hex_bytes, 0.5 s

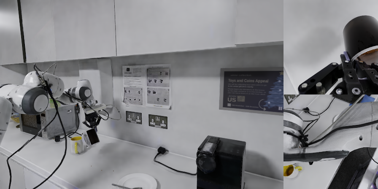R -321 401 1195, 17 99 1, -79 15 -60, 7. Camera 562, 0 13 99, 100 2 0

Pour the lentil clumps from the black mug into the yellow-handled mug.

6788607249E5BA360CFFF
